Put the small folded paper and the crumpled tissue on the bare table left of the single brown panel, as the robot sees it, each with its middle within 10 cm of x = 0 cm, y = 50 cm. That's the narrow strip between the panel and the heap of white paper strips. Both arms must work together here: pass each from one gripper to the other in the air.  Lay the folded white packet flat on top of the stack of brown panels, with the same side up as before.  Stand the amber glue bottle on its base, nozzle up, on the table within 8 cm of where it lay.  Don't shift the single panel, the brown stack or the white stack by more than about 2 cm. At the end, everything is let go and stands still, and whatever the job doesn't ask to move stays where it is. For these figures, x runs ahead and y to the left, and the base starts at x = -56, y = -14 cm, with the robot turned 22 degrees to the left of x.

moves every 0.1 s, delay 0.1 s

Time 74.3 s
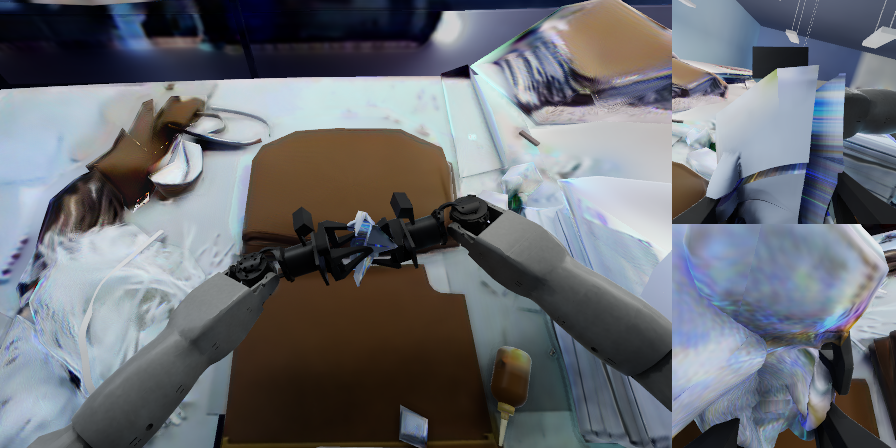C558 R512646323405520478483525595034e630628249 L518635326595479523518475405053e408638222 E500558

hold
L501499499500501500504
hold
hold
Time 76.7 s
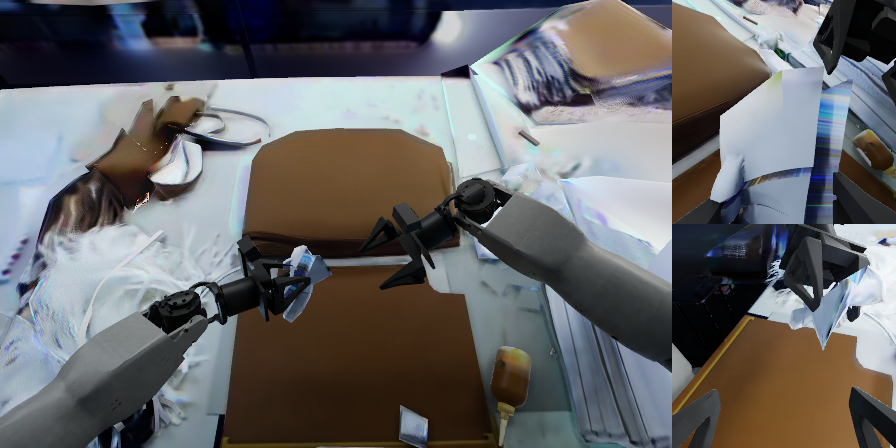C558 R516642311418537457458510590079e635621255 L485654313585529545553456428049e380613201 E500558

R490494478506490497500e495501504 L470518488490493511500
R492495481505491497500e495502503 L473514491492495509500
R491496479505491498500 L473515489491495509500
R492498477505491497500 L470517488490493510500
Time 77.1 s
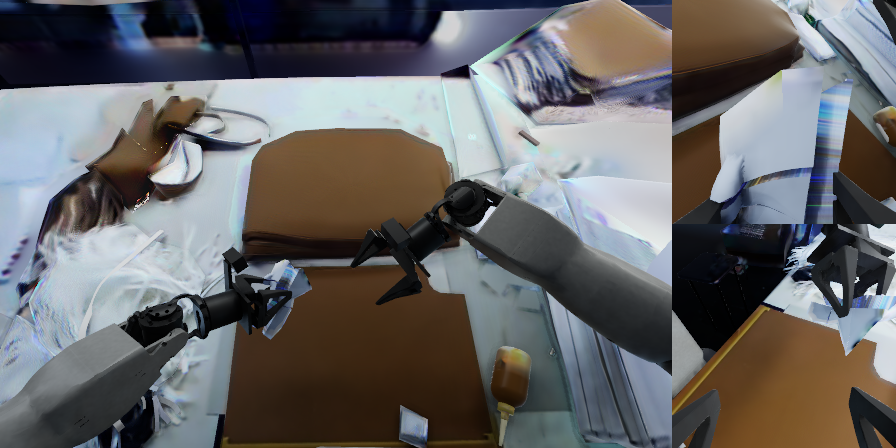C558 R513641304424544452449505586079e634621256 L475660309576545546564455438049e375604198 E500558

R495498479505491497500 L473514490492494509500
R496499480505491497500 L473517487491495509500
R498501480506490497500 L470518488490493510500e493483492
R499500483505492497500 L474513490492494509500e495486492
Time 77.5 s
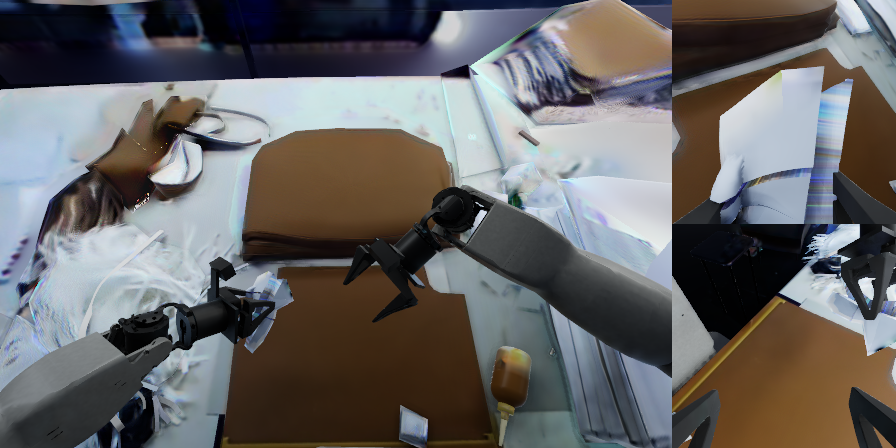C558 R512643296432552448440502580079e634621258 L464666306565560546575457450049e371597196 E500558

R500502480505491497500 L475515488492495509500
R503506479506490497500 L472517486490494510500
R503505481505491497500 L472515490492494510500
R506508481505492497500 L473514490492494509500
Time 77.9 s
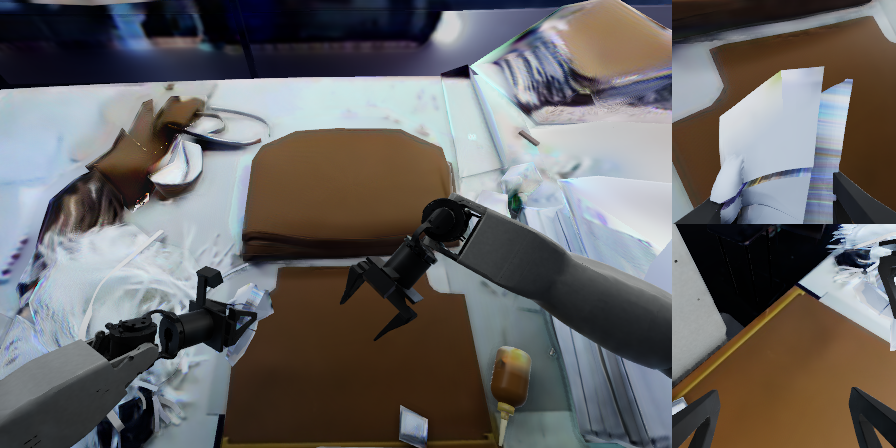C558 R511645288440557444431499573079e634620258 L454672302553573543584463461049e369592194 E500558

R509511479506491497500 L471516488490494510500
R509509481504491497500e508491503 L474514489492495509500
R513513480504491496500e509490502 L473513491492494509500
R516514483507491496500 L469516490491493510500
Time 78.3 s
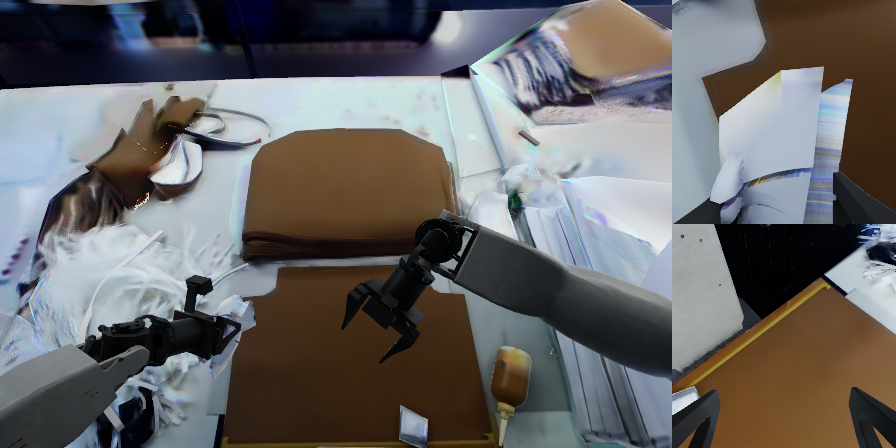C558 R513651279449563441423498564079e636619258 L445678297541583538590468471049e368589193 E500558

R515512485506492497500 L473514490492494509500
R516515483505492496500 L472515491492494509500
R518520480505491496500 L469516490490493510500
R517516483504493497500 L473514493492494509500e494491511
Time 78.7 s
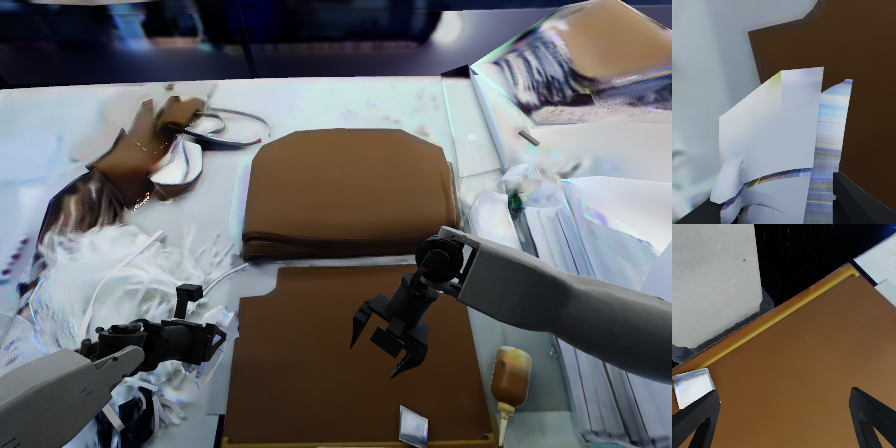C558 R518657274458571443417495555079e639617256 L435684292526592528596478482049e367588194 E500558

R519517484504493496500e511490496 L479516495493494509500e496496514
R522521480504491496500e512490496 L479519497492494510500
R518517484503493497500 L481512504495495508500
R518515488504494497500 L489515505496495506500e505514509
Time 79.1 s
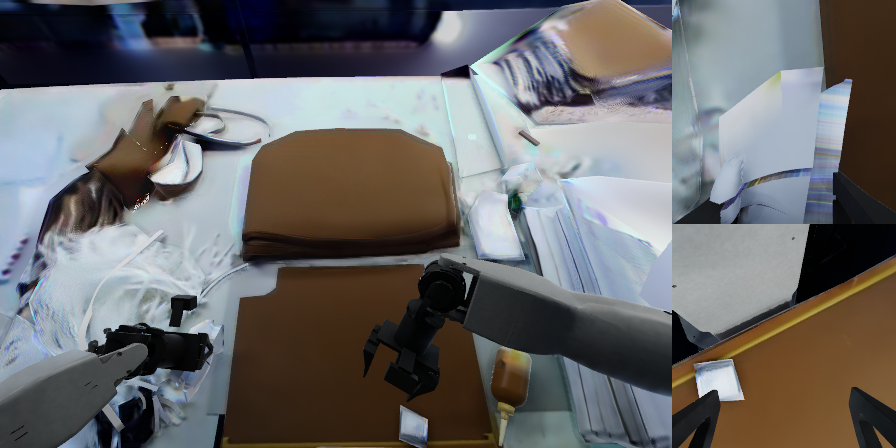C558 R524665266466574442412497547079e642615254 L428691288514597520599487490049e367589196 E500558

R520519485506492496500 L492522502494495507500e507519512
R518516484504493496500 L495518503495495506500
R518518481503493497500 L493514511497495506500
R520521481505492497500 L498516508497496505500e507516514
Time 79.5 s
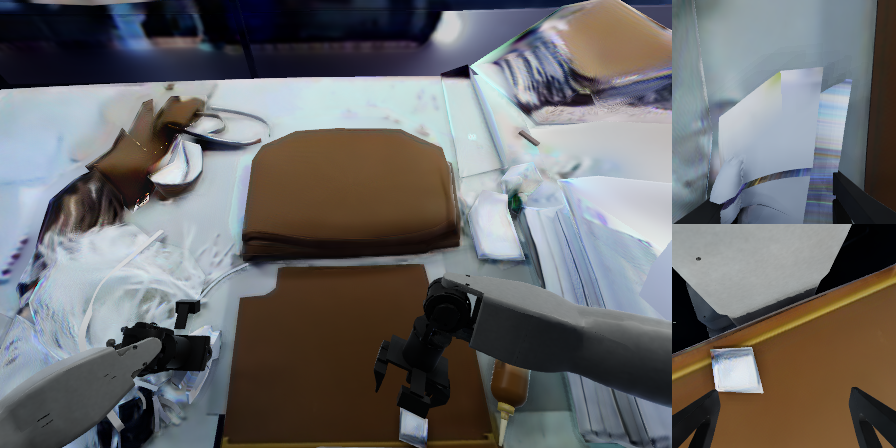C558 R531672261474580446408496538079e645614251 L425699288504599514600496497049e370596199 E500558

R518517485504493497500 L500514503497497503500e501506517
R518518482503493496500 L498507503498498502500
R519521482505491496500 L490505502500498503500
R516517486504493497500 L488504501500499503500e494490509
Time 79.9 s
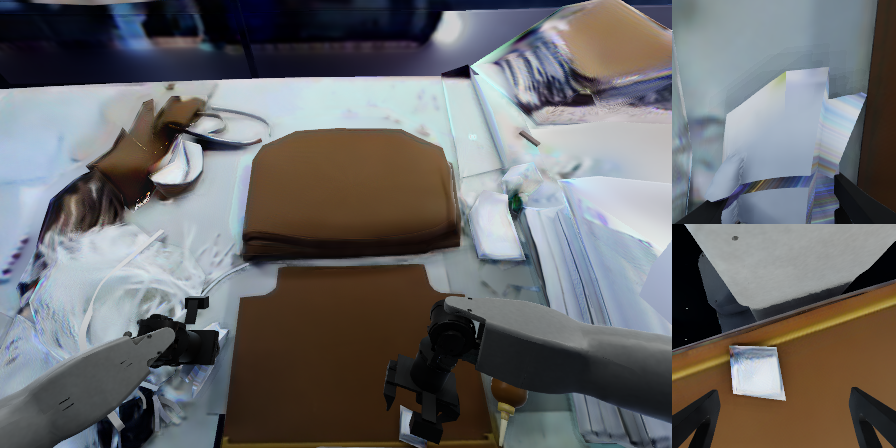C558 R537681256483585450404497529079e647614248 L428701289504599511600496499048e371599203 E500558

R512520487502494497500 L490503500500499503530e493488511
R509526492504493496500 L490503498499499502530
R506525496504494497500 L492501501500499502520
R502519496501495498500 L499498502
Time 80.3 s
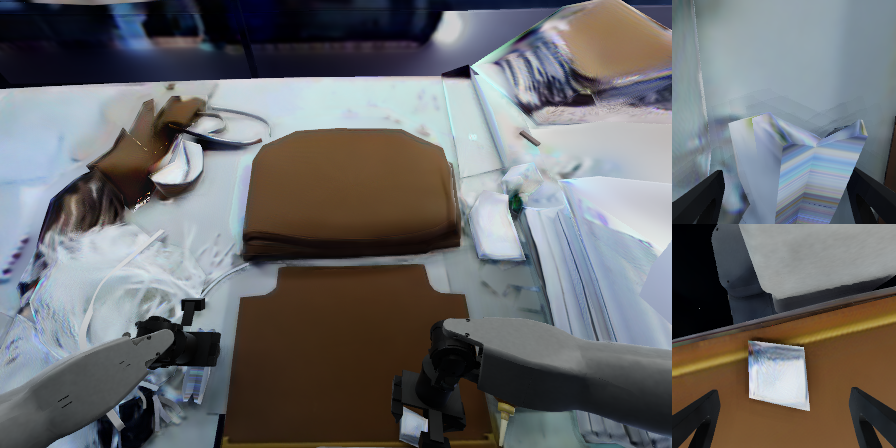C558 R541690252490588454402500521079e647615246 L425703289501599511600499500075e369597205 E500558

R500509498 Le495492509
R500502501 Le495491508
L497487503
L497476506
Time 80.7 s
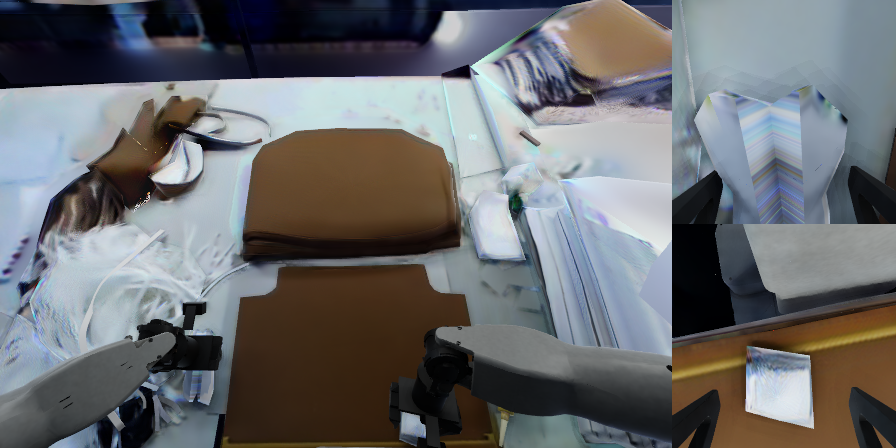C558 R540692251491588453402500519079e646616246 L425702289501599510600499500075e368594207 E500558

L500473499
L500476495
L500480494e488471511
L499483496e490474512
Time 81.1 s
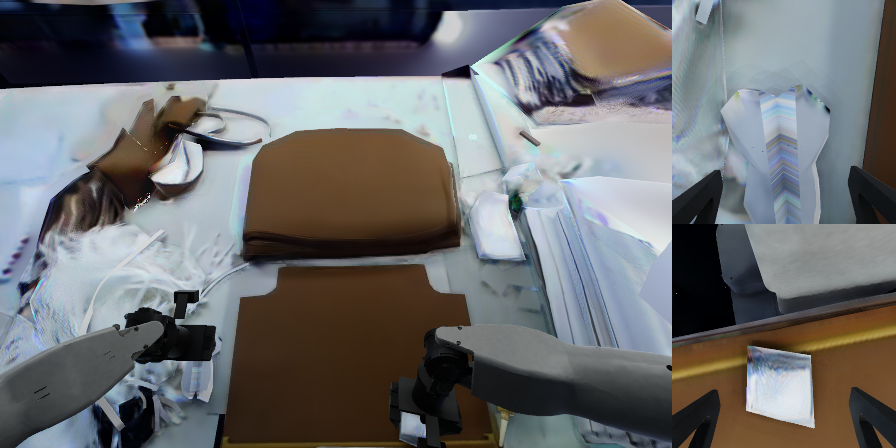C558 R541692251491588453402500519079e646616246 L425693289501599511600499500075e365587209 E500558

L498485499
L498486502
L500490498
Re501496504 L501492496
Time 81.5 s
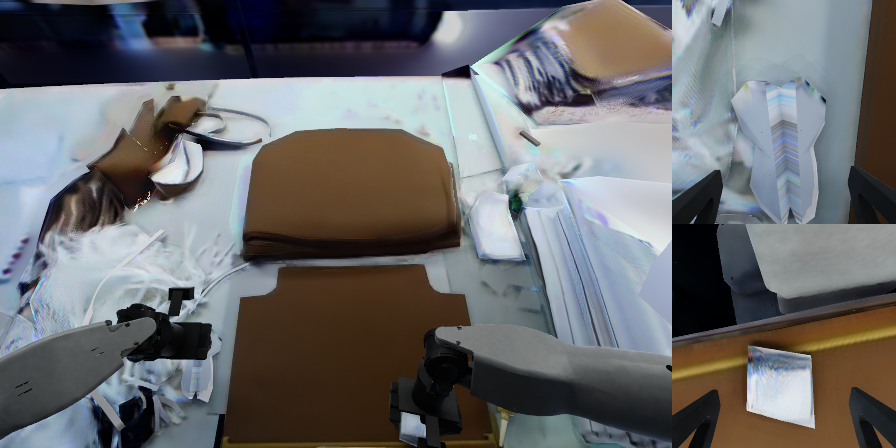C558 R541692251491588453402500518079e645616246 L425688289501599511600499500075e363581211 E500558

Re501496504 L500492497
L499492498
L499493497
L499496496
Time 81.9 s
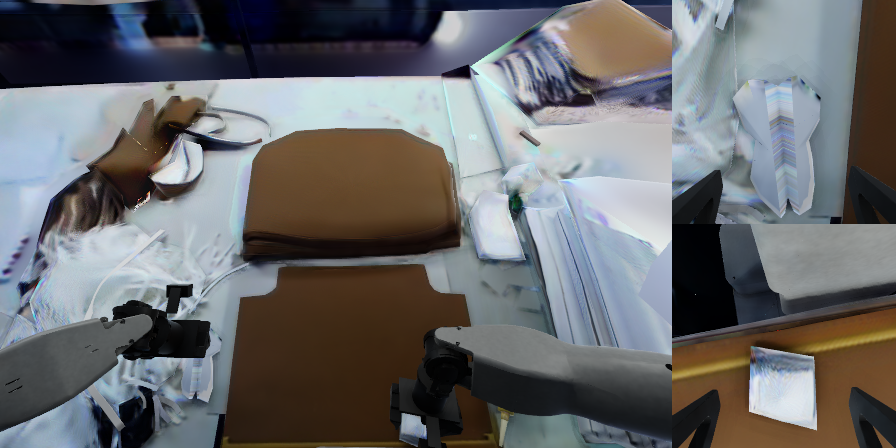C558 R541692251492588453402501518079e646616247 L425684290501599511600499499075e362578212 E500558

L500499496e498491505
L500500496e498493505
L500498499
L499497502
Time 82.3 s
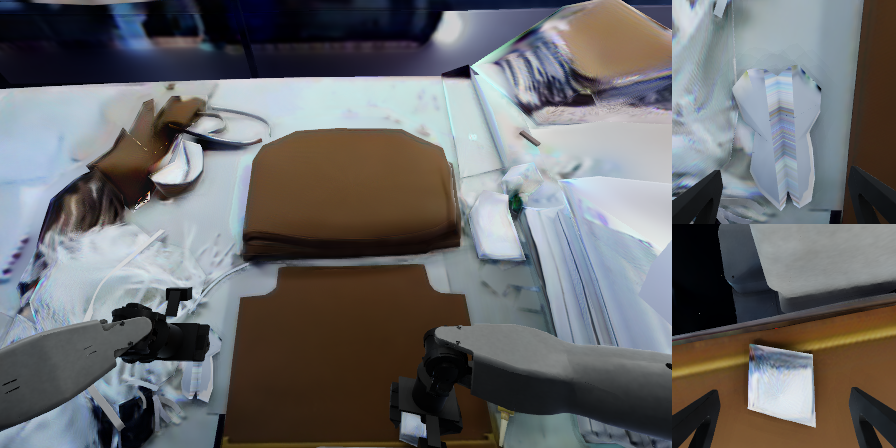C558 R541692251492588453402500518079e645616247 L424684289500599510600500500075e361577213 E500558

L500500498
L501500498
hold
hold
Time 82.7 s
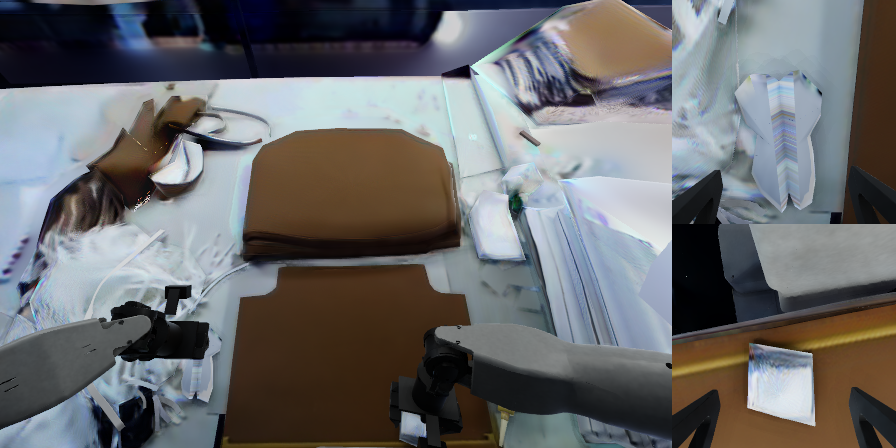C558 R541692251492588453402500518079e646616247 L425684289500599511600500500075e361576213 E500558

hold
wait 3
R501502499
R501505498501501500500
R501506497
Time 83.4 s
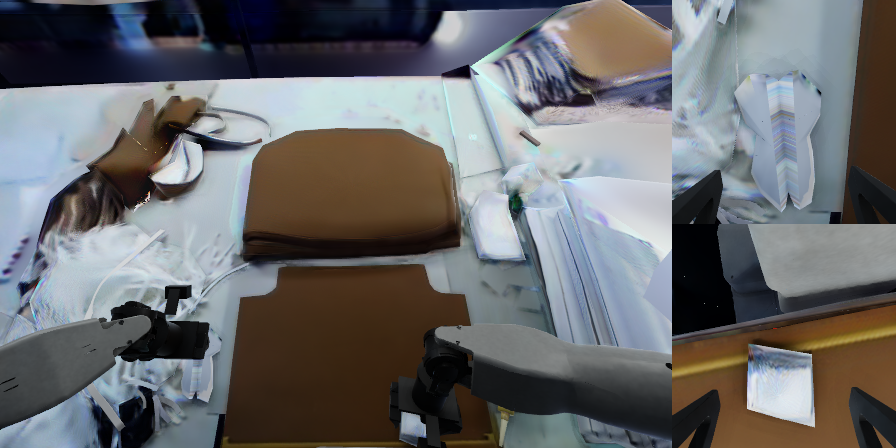C558 R541693251491588453402500518079e646616247 L425684289500599511600500500075e361576213 E500558

R502506497
R502507497
R501507496
R501507497
